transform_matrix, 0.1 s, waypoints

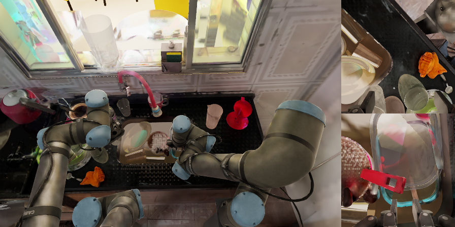R 343 -64 130, 9 0 -100, -11 -99 -1, 26. L 292 270 316, -12 12 -98, -70 70 17, 88. Camera -115 -31 1179, 55 1 -84, -2 -100 -2
right matrix: 0.990 -0.106 0.093 0.343 -0.106 -0.994 -0.002 -0.064 0.093 -0.008 -0.996 0.130; gripper: 0.026
left matrix: -0.707 -0.697 -0.123 0.292 -0.707 0.696 0.122 0.270 0.001 0.173 -0.985 0.316; gripper: 0.088

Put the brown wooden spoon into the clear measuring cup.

right matrix: 0.994 0.112 -0.003 0.312 0.112 -0.994 -0.002 -0.093 -0.004 0.001 -1.000 0.119
left matrix: -0.710 -0.693 -0.125 0.291 -0.704 0.700 0.120 0.270 0.005 0.173 -0.985 0.316
